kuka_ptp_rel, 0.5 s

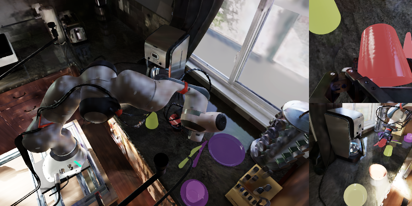R joints -42 37 13 -95 27 107 44, 566 -192 35, -1 64 -77, 100 2 0, 74. Camera 107 -614 915, 37 54 -76, 82 -57 0

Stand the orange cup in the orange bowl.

PTP_REL {A1 -0.01, A2 -0.45, A3 0.01, A4 -0.63, A5 0.16, A6 0.59, A7 -0.23}
GRIP(33.0)
